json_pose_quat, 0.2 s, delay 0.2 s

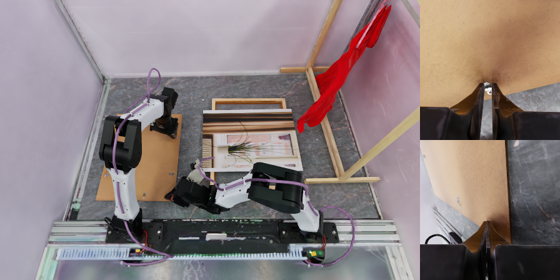R 135 197 15, 45 68 -58, -13 -59 -80, 0. L 399 202 18, 14 17 -98, 95 -30 8, 10. Camera -163 10 952, 50 3 -87, 0 -100 -3
{"right": {"position": [0.135, 0.197, 0.015], "rotation": [0.423, -0.873, 0.161, -0.182], "gripper": 0.000}, "left": {"position": [0.399, 0.202, 0.018], "rotation": [0.026, -0.800, -0.590, -0.107], "gripper": 0.010}}

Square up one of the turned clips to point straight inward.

{"right": {"position": [0.135, 0.192, 0.007], "rotation": [0.408, -0.880, 0.157, -0.184]}, "left": {"position": [0.396, 0.200, 0.009], "rotation": [0.042, -0.732, -0.674, -0.096], "gripper": 0.004}}
